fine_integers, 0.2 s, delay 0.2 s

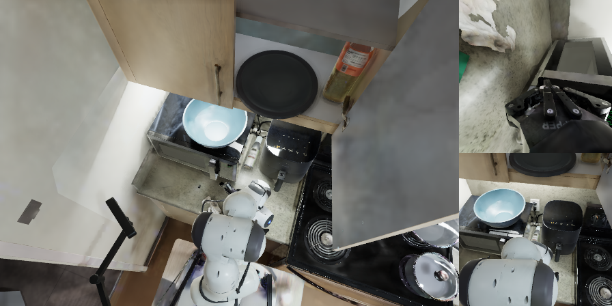R 446 148 104, 45 77 -46, 25 38 89, 1. Camera 17 -13 1474, 41 11 -91, 27 -96 0
44645,14752,10443,6700,23835,14643,86

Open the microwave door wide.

46329,13617,10883,7088,22997,14700,0
